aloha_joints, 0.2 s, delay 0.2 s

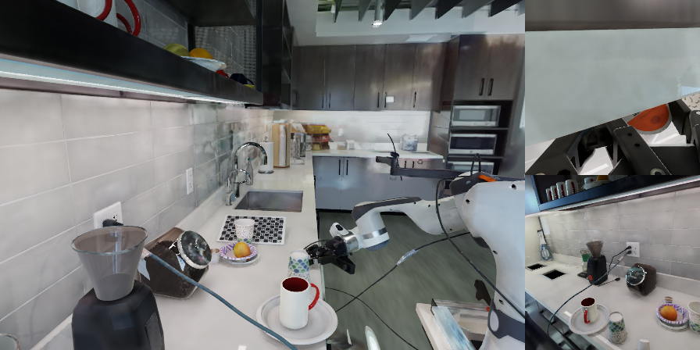R joints 70 -98 -118 -77 0 117 -111, 456 -473 20, 81 56 -19, -55 83 10, 48. Camera 396 632 575, 20 -96 -20, -98 -20 0
[1.215, -1.712, -2.064, -1.336, -0.007, 2.034, -1.929, 0.55]

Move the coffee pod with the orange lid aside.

[1.208, -1.715, -2.061, -1.341, -0.002, 2.038, -1.931, 0.09]
